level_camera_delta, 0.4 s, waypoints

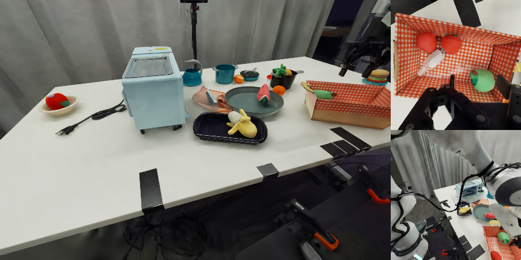R 537 211 544, -5 100 -3, -99 -5 15, 70. Camera 375, -2 62 78, 100 3 0

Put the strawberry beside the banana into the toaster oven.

R531491462503506494501
